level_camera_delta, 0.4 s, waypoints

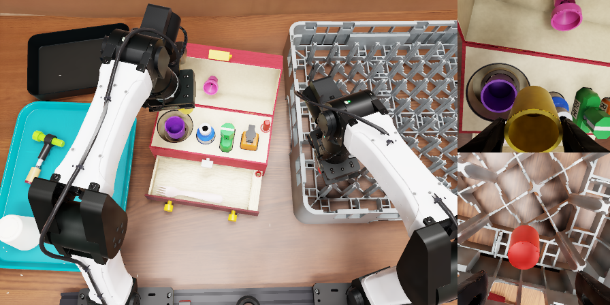R 219 780 249, 14 99 1, 27 -3 -96, 58. L -94 711 361, 20 97 16, 98 -20 0, 38. Camera 907, 1 94 33, 100 -1 0

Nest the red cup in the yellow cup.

R506497502503500495501 L474549491489519524495
